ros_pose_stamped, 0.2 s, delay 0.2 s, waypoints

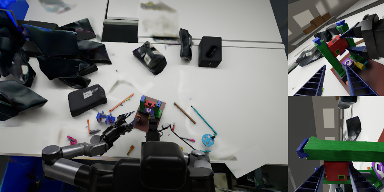R 427 -14 169, 100 -4 1, 1 -1 -100, 50. L 371 96 187, 69 -72 -11, -68 -58 -45, 45. Camera 55 48 1298, 38 0 -93, 4 -100 2
right_pose: {position: {x: 0.4269, y: -0.0140, z: 0.1688}, orientation: {x: -0.488, y: 0.506, z: -0.515, w: 0.491}}
right_gripper: {position: 0.0501}
left_pose: {position: {x: 0.3712, y: 0.0965, z: 0.1866}, orientation: {x: 0.597, y: -0.446, z: 0.657, w: 0.111}}
left_gripper: {position: 0.0453}

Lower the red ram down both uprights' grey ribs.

right_pose: {position: {x: 0.4268, y: -0.0117, z: 0.1643}, orientation: {x: -0.494, y: 0.503, z: -0.512, w: 0.490}}
right_gripper: {position: 0.0076}
left_pose: {position: {x: 0.3718, y: 0.0970, z: 0.1864}, orientation: {x: 0.598, y: -0.444, z: 0.658, w: 0.108}}
left_gripper: {position: 0.0459}
